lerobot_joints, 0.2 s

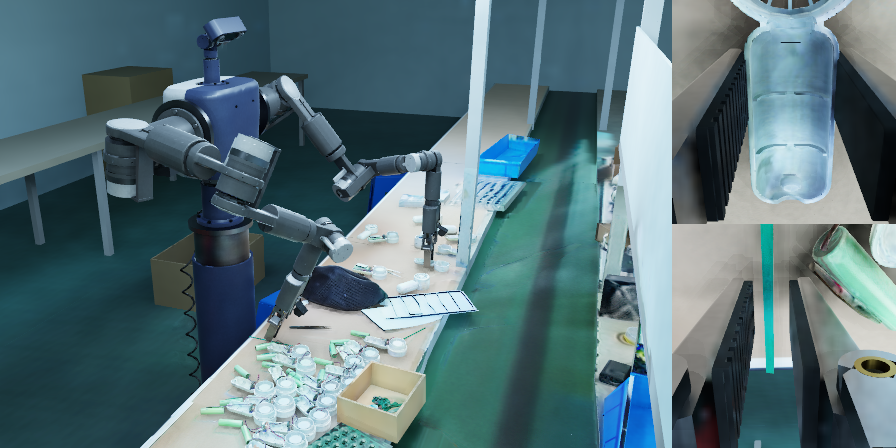R joints -7 70 -26 -85 110 73 59, 275 -251 26, -42 1 -91, -2 -100 0, 13. L joints -125 -79 128 -86 -30 108 -39, 544 344 24, -1 0 -100, 0 -100 0, 29. Camera 948 -1613 872, -32 88 -34, 94 34 0
{"right_j1.pos": -7.1, "right_j2.pos": 69.9, "right_j3.pos": -25.7, "right_j4.pos": -84.7, "right_j5.pos": 109.9, "right_j6.pos": 72.6, "right_j7.pos": 59.1, "right_grip.pos": 17, "left_j1.pos": -124.8, "left_j2.pos": -79.1, "left_j3.pos": 128.0, "left_j4.pos": -86.4, "left_j5.pos": -30.2, "left_j6.pos": 107.7, "left_j7.pos": -38.6, "left_grip.pos": 38}

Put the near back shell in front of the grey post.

{"right_j1.pos": -7.3, "right_j2.pos": 70.0, "right_j3.pos": -25.8, "right_j4.pos": -84.6, "right_j5.pos": 109.6, "right_j6.pos": 72.3, "right_j7.pos": 59.3, "right_grip.pos": 16, "left_j1.pos": -124.8, "left_j2.pos": -79.1, "left_j3.pos": 128.0, "left_j4.pos": -86.4, "left_j5.pos": -30.2, "left_j6.pos": 107.7, "left_j7.pos": -38.6, "left_grip.pos": 33}
